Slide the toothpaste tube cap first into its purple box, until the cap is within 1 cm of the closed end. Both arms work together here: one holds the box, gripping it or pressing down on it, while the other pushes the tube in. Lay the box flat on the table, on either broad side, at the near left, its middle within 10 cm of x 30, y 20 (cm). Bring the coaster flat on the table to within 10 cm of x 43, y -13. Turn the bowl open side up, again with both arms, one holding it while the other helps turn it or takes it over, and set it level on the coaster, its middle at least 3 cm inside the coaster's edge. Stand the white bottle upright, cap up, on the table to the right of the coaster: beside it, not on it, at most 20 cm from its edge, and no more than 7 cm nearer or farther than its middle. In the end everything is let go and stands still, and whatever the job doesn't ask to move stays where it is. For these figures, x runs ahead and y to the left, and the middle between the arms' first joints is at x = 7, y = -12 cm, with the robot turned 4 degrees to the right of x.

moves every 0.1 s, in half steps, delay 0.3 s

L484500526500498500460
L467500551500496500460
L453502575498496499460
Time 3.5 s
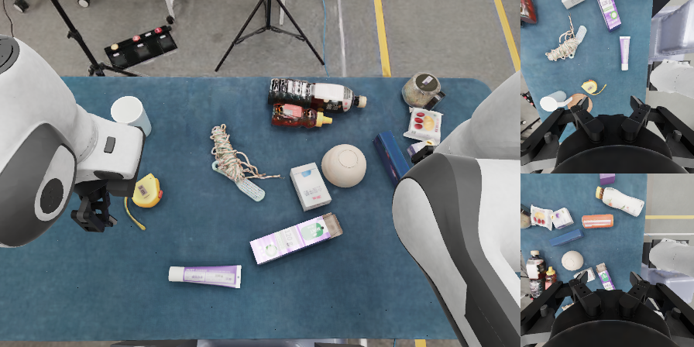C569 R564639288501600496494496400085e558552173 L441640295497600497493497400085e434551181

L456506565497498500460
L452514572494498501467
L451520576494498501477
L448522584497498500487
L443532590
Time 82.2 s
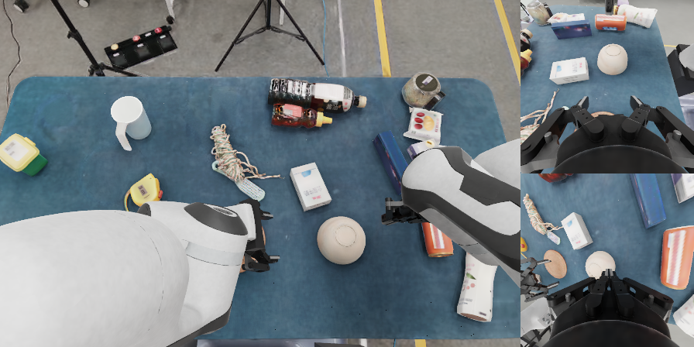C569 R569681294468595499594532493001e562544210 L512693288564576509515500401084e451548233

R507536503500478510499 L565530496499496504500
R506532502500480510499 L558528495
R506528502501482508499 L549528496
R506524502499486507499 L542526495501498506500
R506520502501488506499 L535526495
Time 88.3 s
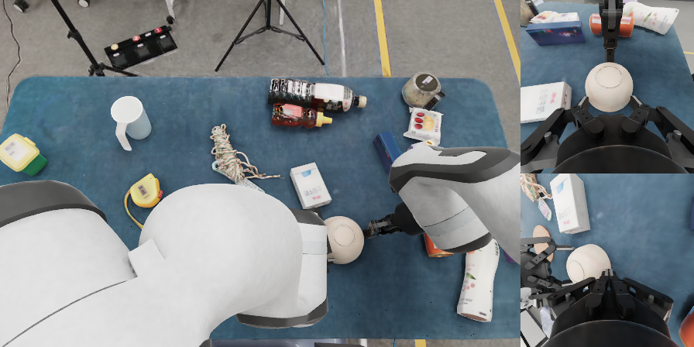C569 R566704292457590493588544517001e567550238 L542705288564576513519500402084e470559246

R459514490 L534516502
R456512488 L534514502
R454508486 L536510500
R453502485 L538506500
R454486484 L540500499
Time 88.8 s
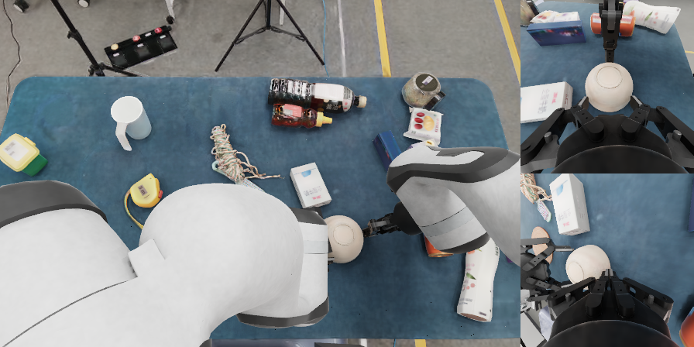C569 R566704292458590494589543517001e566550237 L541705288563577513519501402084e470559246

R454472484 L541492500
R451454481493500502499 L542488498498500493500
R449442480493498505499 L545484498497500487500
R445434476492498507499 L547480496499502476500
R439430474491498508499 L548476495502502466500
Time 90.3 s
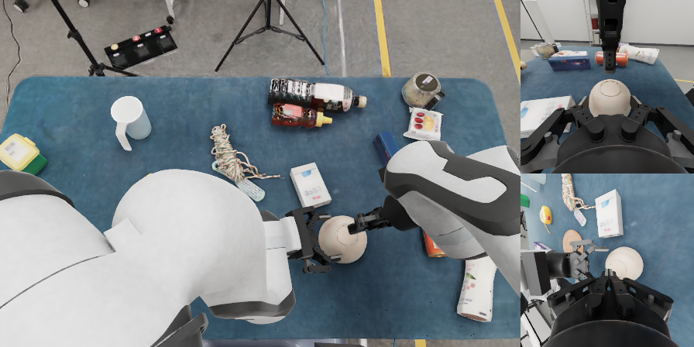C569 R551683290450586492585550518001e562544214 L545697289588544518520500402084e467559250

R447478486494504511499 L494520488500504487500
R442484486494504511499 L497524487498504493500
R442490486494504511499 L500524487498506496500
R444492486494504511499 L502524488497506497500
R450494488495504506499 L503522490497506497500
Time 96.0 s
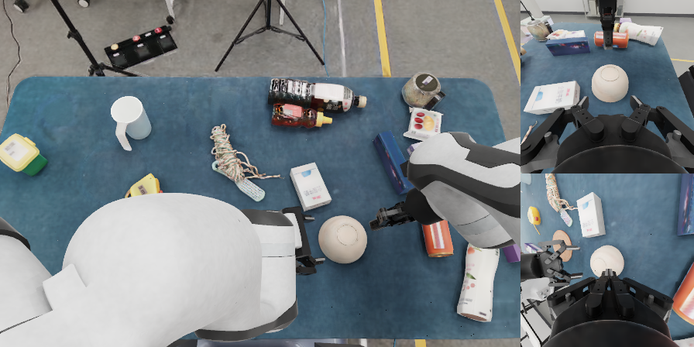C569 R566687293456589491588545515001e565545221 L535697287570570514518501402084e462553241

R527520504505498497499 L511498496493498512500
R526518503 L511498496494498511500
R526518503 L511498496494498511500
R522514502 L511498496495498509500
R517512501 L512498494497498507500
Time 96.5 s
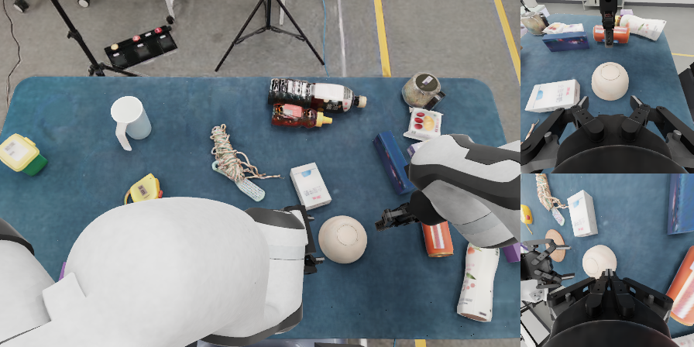C569 R569690293458590491589543515001e566546224 L534697287566574513518501402084e462553240

R513508503 L512498494496496505500
R512506502 L512498494496496505500
R510506503 L511500493
R509506502 L508500496
R507504501 L503502500
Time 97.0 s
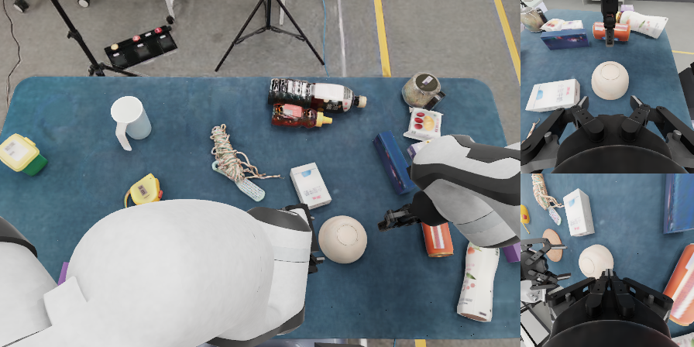C569 R571691293458590491589543515001e566546226 L535697287564576512519500402084e463553240

R504504501
L497504503
R496500502 L497504503
R493500502 L499504502
R493500502 L499504502
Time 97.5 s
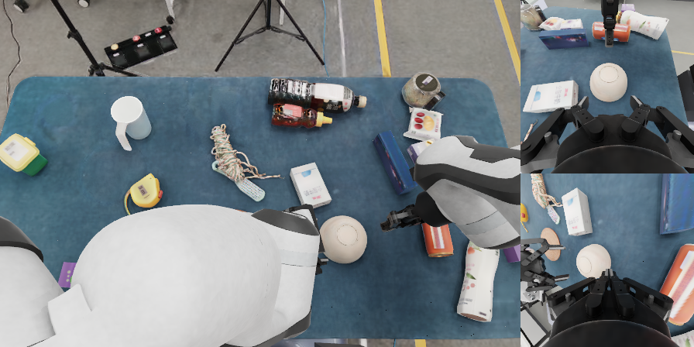C569 R573692293458591492589542517001e567547226 L536696286563577512520500402084e463553239

R496500502 L499504502
L499504502
L499504502
L499504502
hold
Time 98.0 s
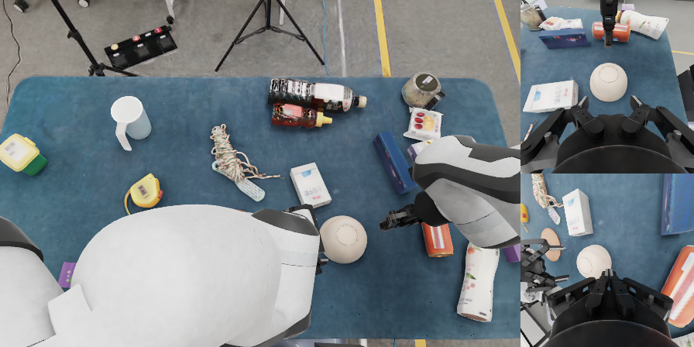C569 R572692293458590492589543517001e567547227 L536696286563577512520500402084e463553239

hold
hold
hold
hold
hold
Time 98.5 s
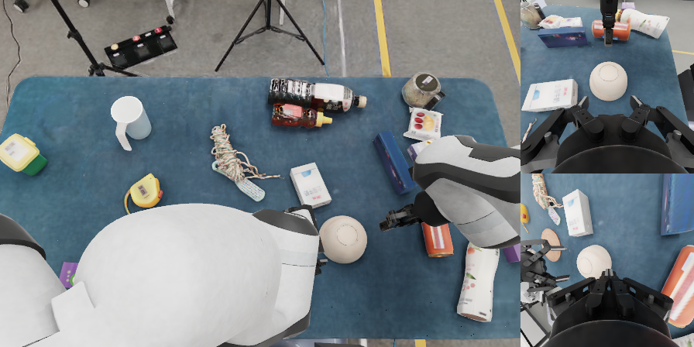C569 R572692293458590492589543517001e567547228 L536697286563577512520499402084e464554240

hold
R496522499 L507516501
R491546498 L513534503
R488562496 L520546503
R483572492 L525554504
R484566495 L526550506
R485554496 L526544506
R487540503 L525534504
R489528507 L523524503
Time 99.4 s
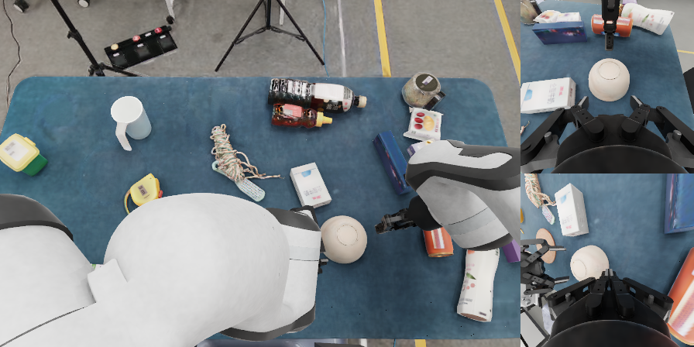C569 R571701292458590493589543516001e567549234 L537703287562578511520499402084e467557244

R491516511 L520514501
R493508512 L516506500
R493502512 L511500499
R493500512 L508498499
R490500510 L511498499
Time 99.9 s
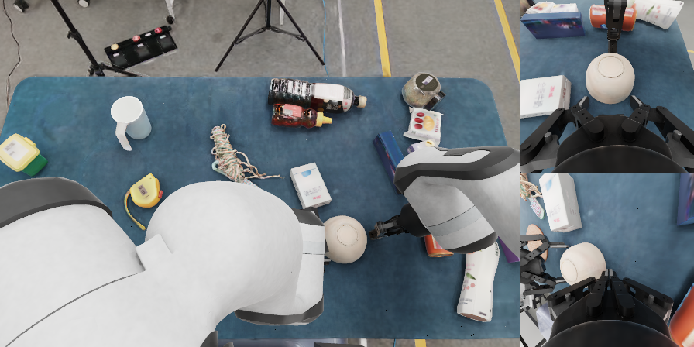C569 R570706291458590492589543516001e568551240 L540708288562578511519498402084e471560247

R489502504 L516498500
R490502500 L518498499
R490502497 L519500502
R488502496 L519502505
R485500493 L519502505
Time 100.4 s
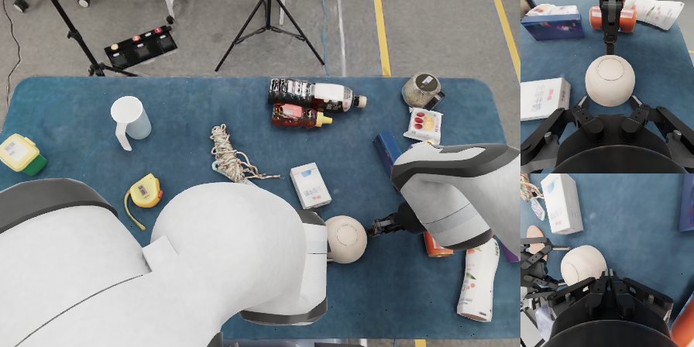C569 R569706293458590492589543517001e567551241 L542708288563577512519499402084e472561247

R480500489 L519502505
R474500487 L522502505
R468500485 L525502504
R464500481 L527500504
R458500479 L527498504
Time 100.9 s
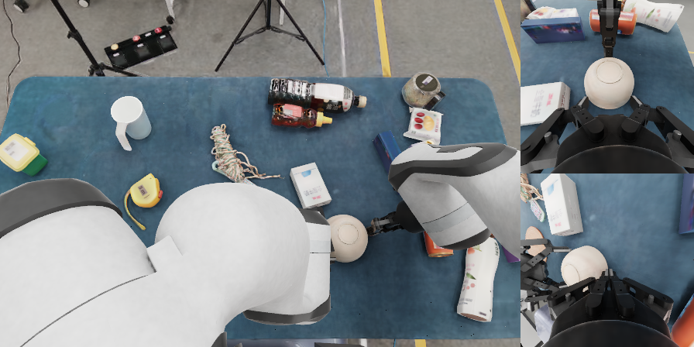C569 R569707294459591494589542517001e567552241 L543708288563577512519500402084e473561247

R453500475 L530498504
R447500473496498502499 L532496502
R444498470495496503499 L533494504
R445498469495496503499 L534494502
R445498469493496505499 L534494502
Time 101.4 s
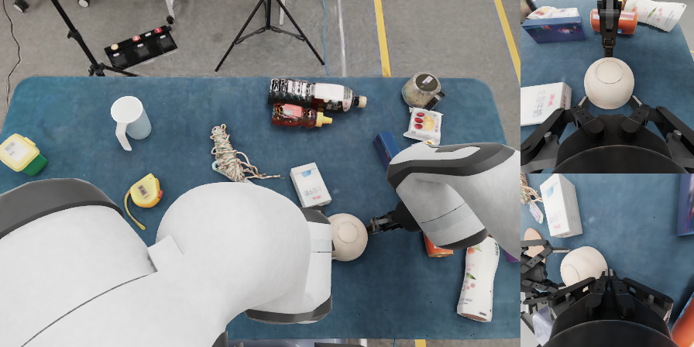C569 R569707294460592495590540517001e567552241 L543707289562577513520500402084e473561247

R447498467492498507499 L536494500
R447498467492498507499 L536494500
R447498467492498507499 L536494500
R447498467492498507499 L536494500
R447498467492496507499 L536494500
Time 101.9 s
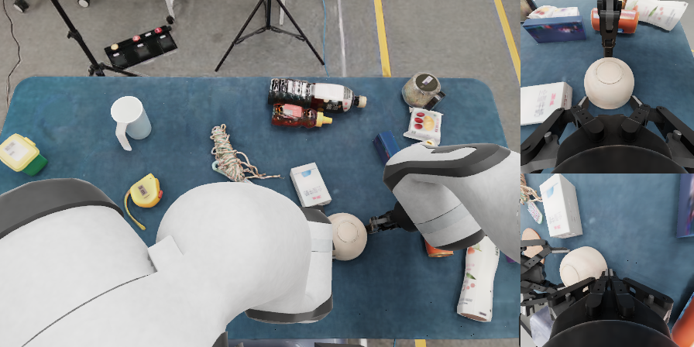C569 R568707295461592496590539517001e566551240 L543707289562578513520501402084e473561247

R447498467492496507499 L536494500
R442494461492496507499 L538490500
R435492456492496507499 L540486501
R437482454491496508499 L540480501
R437474454491498508499 L542476503
R437464454490498510499 L543472501
R438458455490498510499 L543468501498502493500
R438454455490498510499 L546468501498502493500
R438454455488496511499 L546466501498502490500
R437454454487496513499 L547464499499500489500
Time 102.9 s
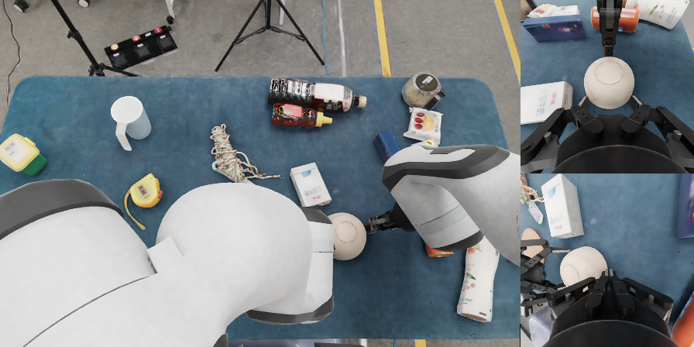C569 R568706295462592497591538518001e566551239 L542707289561578513520501402084e473561247

R438456453487496513499 L547464499498500486500
R436456451486496514499 L548462498498500483500
R438460450486498512499 L549462496498502483500
R439466451486498512499 L551462497498502483500
R442472451486496512499 L551464497498502483500
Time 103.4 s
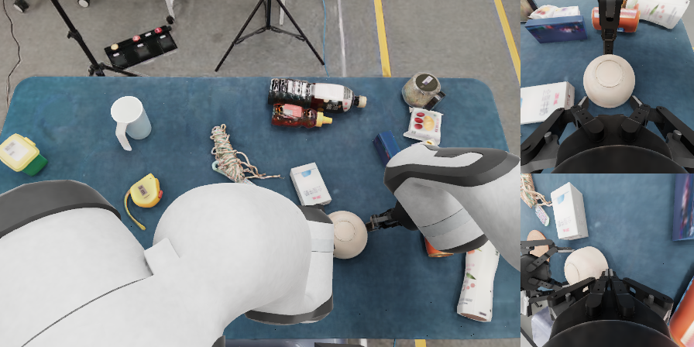C569 R567701295462592498591538518001e565549235 L542707290560579513520502402084e472561247

R442478451486496512499 L552464496498502483500
R445482450484496510499 L552466496498502483500
R445484450484496510499 L552466496498502483500
R445484450484496510499 L552466496498502483500
R445484450484496510499 L552466496498502483500
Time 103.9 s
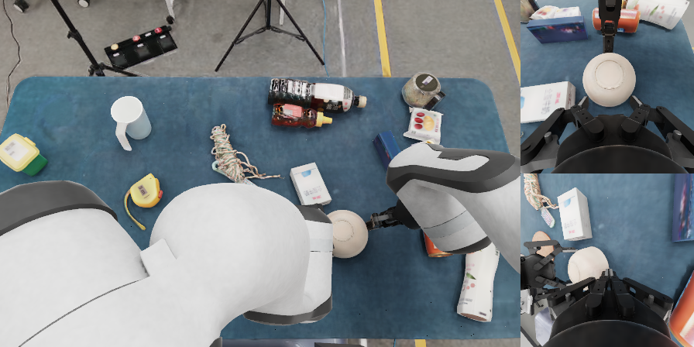C569 R567699295461592498591538518001e565548232 L541706290560579514520502402084e472560247

R445484450484496510499 L552466496498502483500
R440470450486496512499 L552454496499502476500
R438454450484496513499 L552442496501502470500
R432440448484496513499 L552436496503502461500
R429432448484496513499 L552430496507502457500
R429432445486498512499 L552426496508504455500
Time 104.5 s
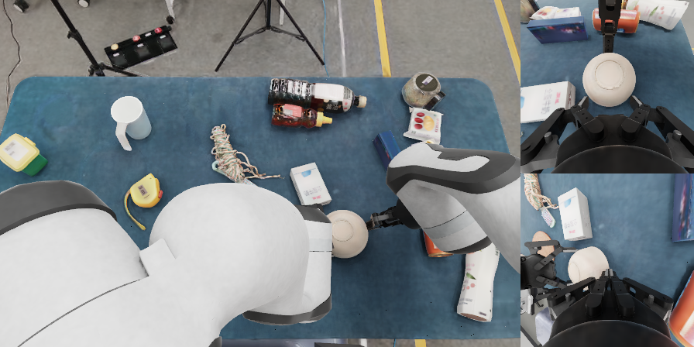C569 R566698295461592498590539518001e565547230 L541706290562577513520501402084e471560247

R430440444486498512499 L553422494510504456500
R436452443485498509499 L553422494510504459500
R441464445487496507499 L551420495510504462500
R446474446485496506499 L549420493509504466500
R450482447485496503499 L546418494508504468500
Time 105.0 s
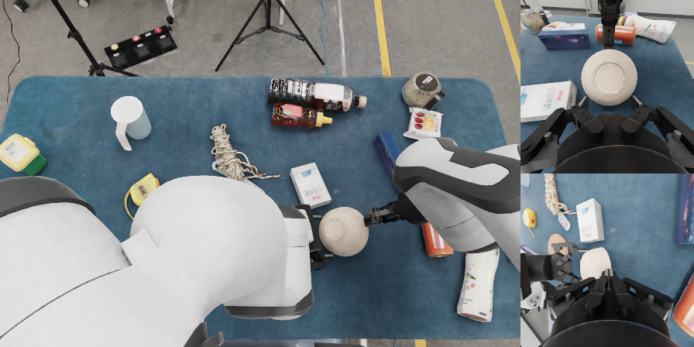C569 R562688295457590498588543518001e564545221 L541705290573567515521499402084e469559248

R455486448485498503499 L543418494508504468500
R456488449486498502499 L542416495509504469500
R459490449486498502499 L542418495509504469500
R460496450486496502499 L543420494509504473500
R463500450484496500499 L543424494508504478500
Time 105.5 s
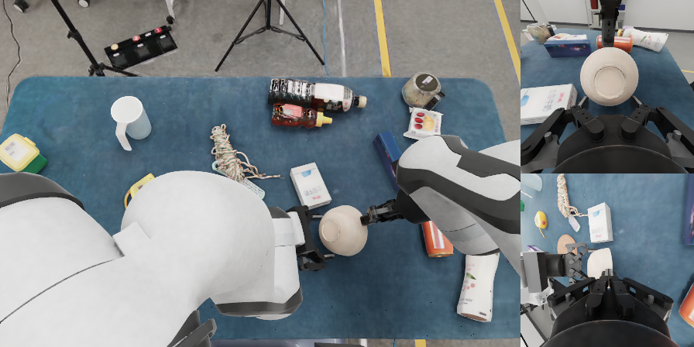C569 R558683295455589497587545518001e563544215 L542703290579559516521498402084e468559248

R466506450484496500499 L543426494506504479500
R466508450484496500499 L543428494505504481500
R468508451484496500499 L543428494505504481500
R468508451484496500499 L543428494505504481500
R468508451484498500499 L543428494505504481500
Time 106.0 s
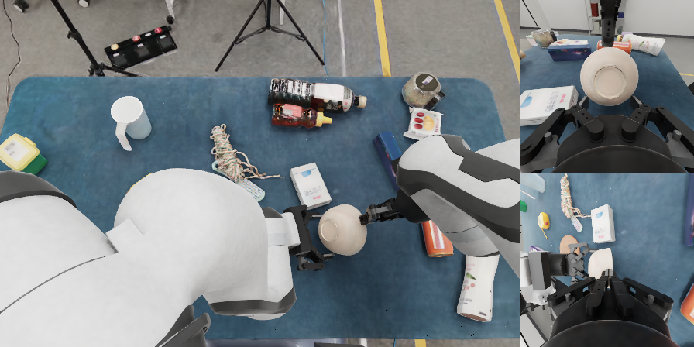C569 R558681294455589498587545518001e562544212 L541702290581556516521499402084e467559249

R468508451486498502499 L543428494505504481500
R460494450483496505499 L542422493507502472500
R452482448484496507499 L539416493509502463500
R442470448484496510499 L535414492511502455500
R436462449484496513499 L533414494513504449500
R429466448483498515499 L532424495514504454500
R425472450482498516499 L531434494510504462500
R419482450482498516499 L531446494507504472500
